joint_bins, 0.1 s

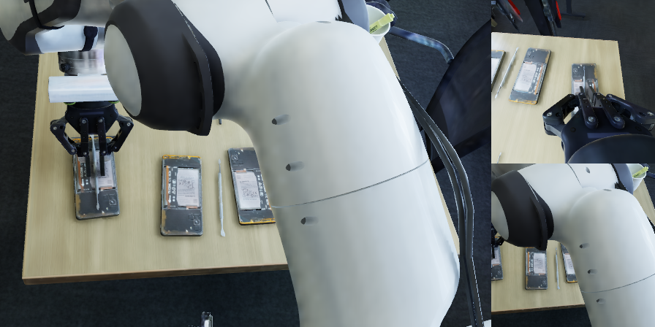R joints 23 61 2 -80 9 107 11, 490 265 24, -56 -6 -83, -12 99 0, 18. Camera -32 211 850, 53 -21 -82, -9 -98 19

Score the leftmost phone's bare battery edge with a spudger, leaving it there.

129 123 128 121 128 133 128 51
